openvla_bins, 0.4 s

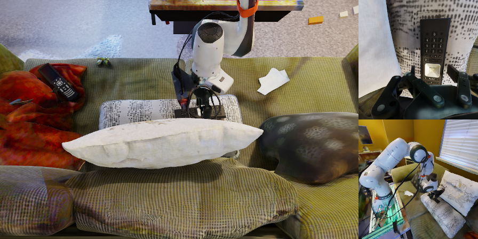R 83 -29 926, 0 60 80, -17 -79 59, 73. Camera 982, 0 -45 -89

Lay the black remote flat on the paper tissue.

128 131 132 127 127 127 213
